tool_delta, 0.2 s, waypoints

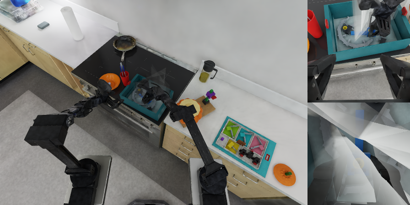R -40 1042 648, -31 91 27, 65 0 76, 38. L -207 831 536, 54 60 59, 74 0 -67, 78. Camera 1082, 1 86 51, 100 -1 0

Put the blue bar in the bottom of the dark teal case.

R499499501500500500510 L500501501499500500501
